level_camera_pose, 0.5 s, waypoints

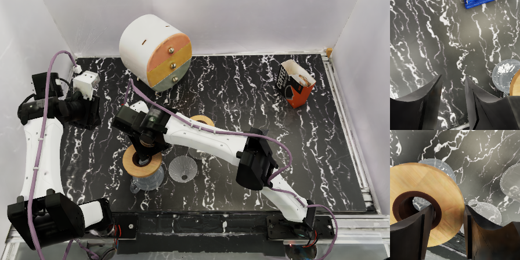R -159 800 414, -23 89 39, 86 0 52, 41. L -336 730 492, 25 75 62, 93 0 -37, 29. Camera 952, -3 85 52, 100 4 0
R460700353477589539586500552041 L416683373525575562593500463029

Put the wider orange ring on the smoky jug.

R459709354477589539586500551000 L416683373524575562593500464028
